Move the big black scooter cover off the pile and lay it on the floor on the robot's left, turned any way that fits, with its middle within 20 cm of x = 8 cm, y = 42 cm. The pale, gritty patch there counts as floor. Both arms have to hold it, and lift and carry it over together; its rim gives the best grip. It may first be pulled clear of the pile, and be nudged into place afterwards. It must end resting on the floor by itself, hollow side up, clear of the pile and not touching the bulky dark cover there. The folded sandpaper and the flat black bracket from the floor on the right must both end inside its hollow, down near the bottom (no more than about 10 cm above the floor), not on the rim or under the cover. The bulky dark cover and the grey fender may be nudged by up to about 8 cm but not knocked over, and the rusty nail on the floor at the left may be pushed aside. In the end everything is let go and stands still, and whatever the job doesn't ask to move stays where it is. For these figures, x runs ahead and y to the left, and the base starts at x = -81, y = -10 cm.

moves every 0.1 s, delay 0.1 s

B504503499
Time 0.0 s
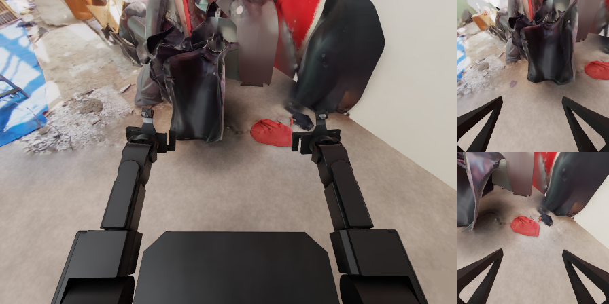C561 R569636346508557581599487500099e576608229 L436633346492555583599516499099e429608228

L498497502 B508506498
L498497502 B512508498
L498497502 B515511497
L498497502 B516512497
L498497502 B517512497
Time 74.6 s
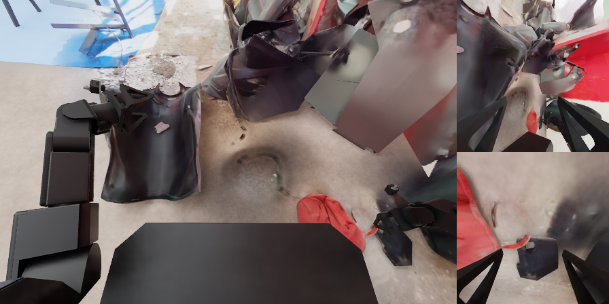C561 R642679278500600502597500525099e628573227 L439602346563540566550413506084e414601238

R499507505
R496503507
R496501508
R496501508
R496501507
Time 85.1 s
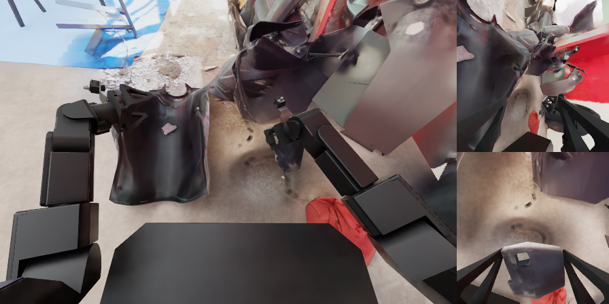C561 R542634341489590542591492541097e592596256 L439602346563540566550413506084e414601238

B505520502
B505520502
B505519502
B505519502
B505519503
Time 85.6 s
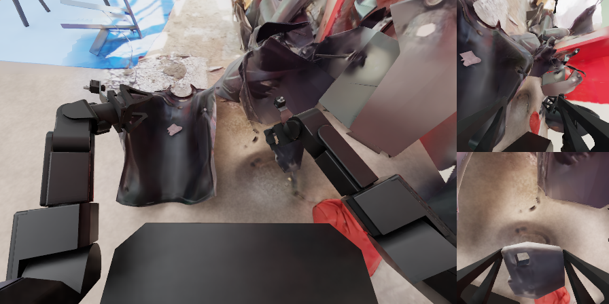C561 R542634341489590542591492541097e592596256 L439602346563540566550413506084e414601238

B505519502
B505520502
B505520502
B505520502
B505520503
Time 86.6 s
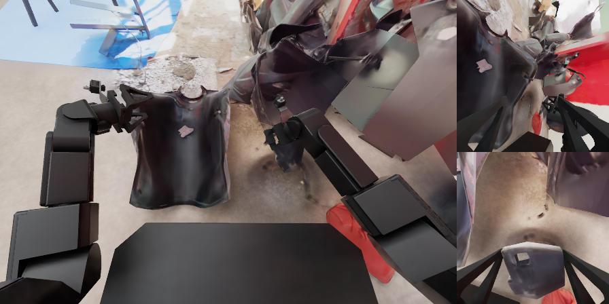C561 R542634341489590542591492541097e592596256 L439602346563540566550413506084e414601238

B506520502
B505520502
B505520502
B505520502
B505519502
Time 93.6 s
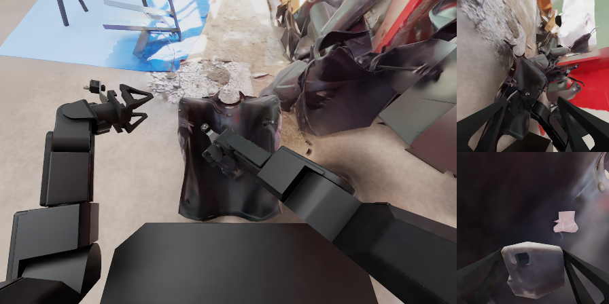C561 R489667344483593533571488569097e549591279 L439602346563540566550413506084e414601238

hold
hold
hold
hold
R500502498
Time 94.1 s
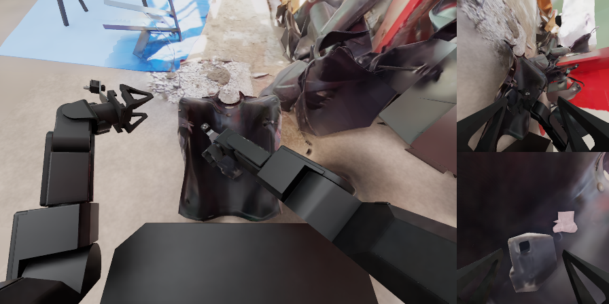C561 R489666345484593534571487569099e549590279 L439602346563540566550413506084e414601238

R500501499
R500502498
R499501498
R499497498
R499492498
R496479498
R497469499
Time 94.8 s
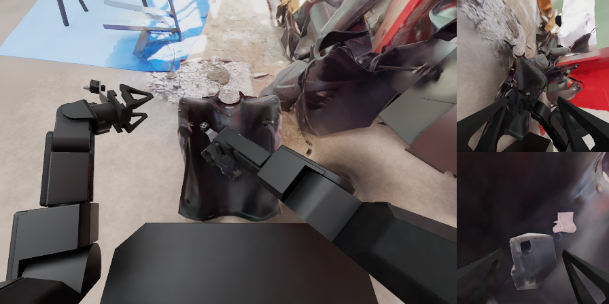C561 R488664345484593533571487569099e550591279 L439602346563540566550413506084e414601238

R502457497503499502500
R506450492504499503500
R516448489506499503500
R524450489508500503500
R530452488510500503500
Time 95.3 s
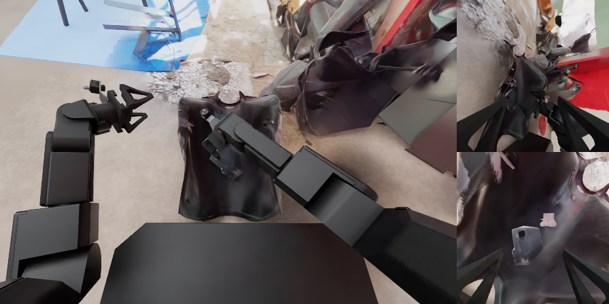C561 R493642343485591538570483569099e562592276 L439602346563540566550413506084e414601238

R533454487510500503500
R530458488509500503500
R527461490508500502500
R519471491506500502500
R515479492504500502500
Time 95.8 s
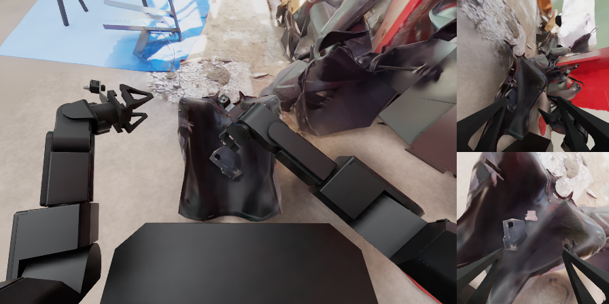C561 R507622340484585550570474566099e579593271 L439602346563540566550413506084e414601238

R509492493e512499496
R505499495e508499498
R502503496
R500501497
R500501497
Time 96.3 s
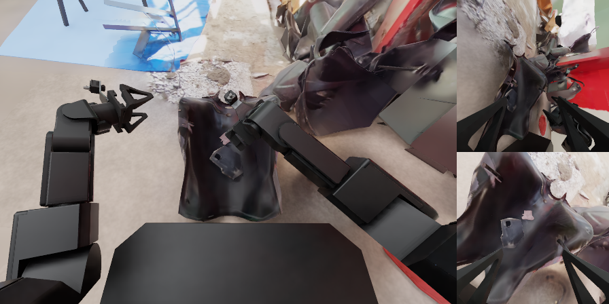C561 R511619338484583553571473565099e583592270 L439602346563540566550413506084e414601238

R500501497
hold
R501501498
R501502499
R501502499
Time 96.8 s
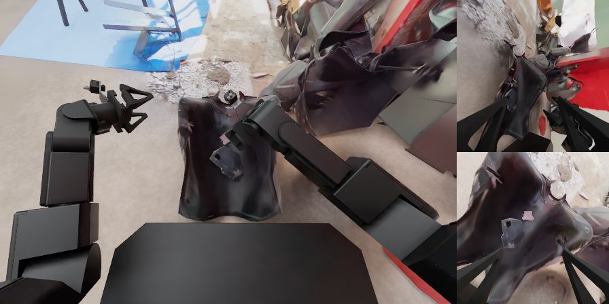C561 R510618338483583553571473565099e583592270 L439602346563540566550413506084e414601238

R500502499
R500502499
hold
R500502499
hold
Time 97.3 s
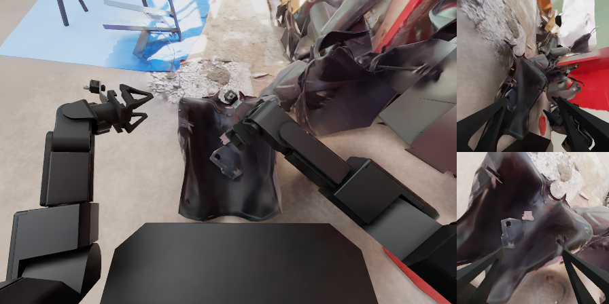C561 R511618338483583553571473565099e583592270 L439602346563540566550413506084e414601238

hold
hold
hold
hold
hold
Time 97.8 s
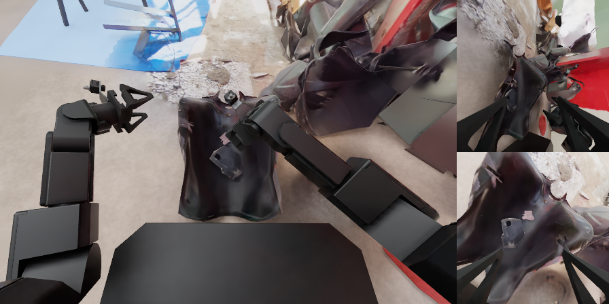C561 R511618338483583553571473565099e583592269 L439602346563540566550413506084e414601238

done
